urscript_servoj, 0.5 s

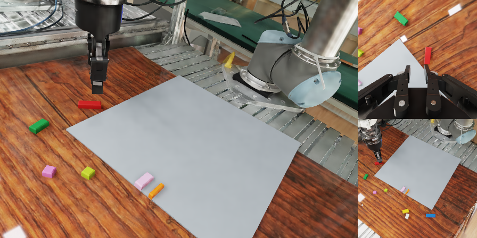R joints -28 -84 102 -107 -89 4, 509 -140 84, 0 0 -100, -51 -86 0, 32. Camera 761 238 370, -66 -44 -60, -67 71 21
servoj([-0.4809, -1.4576, 1.7746, -1.8719, -1.5578, 0.0759])
rq_move(163)

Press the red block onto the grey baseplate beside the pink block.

servoj([-0.5384, -1.4319, 1.7791, -1.8928, -1.5553, 0.0621])
